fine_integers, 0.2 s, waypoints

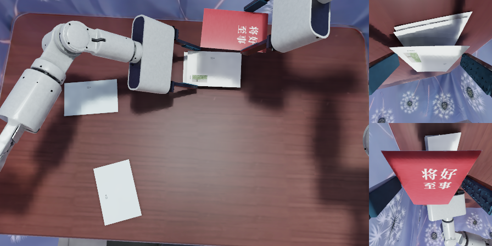R 578 -152 187, 11 47 -88, -99 10 -7, 90. L 552 -36 42, 10 -72 -69, 97 -8 23, 90. Camera 232 -14 785, 23 0 -97, 0 -100 0
57764,-15196,18714,-18242,19890,3936,9026,55224,-3553,4229,18423,15360,-5359,9022

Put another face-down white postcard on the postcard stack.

57761,-15184,18718,-18238,19891,3938,8540,56284,-2870,3826,18442,15183,-5366,8518
